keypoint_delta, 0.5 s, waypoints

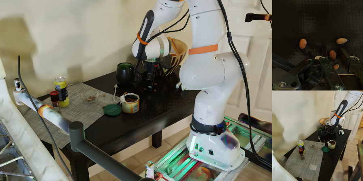R 75 833 1408, 0 100 0, -19 0 -98, 30. Camera 845, 0 52 86, 100 0 0

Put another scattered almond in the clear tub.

R500499499496501469507501528
